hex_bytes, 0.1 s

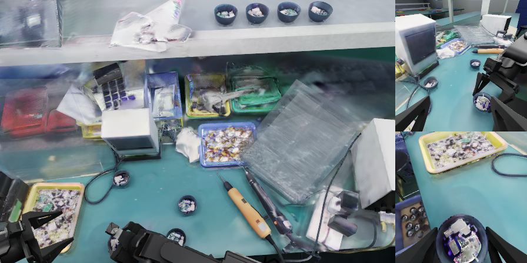R -232 878 182, -73 64 24, 37 8 92, 61. L -339 738 189, 80 26 54, 56 0 -83, 77. Camera 940, 0 84 54, 100 0 0

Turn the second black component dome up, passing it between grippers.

85984277D8448368EE887800800800800800800393
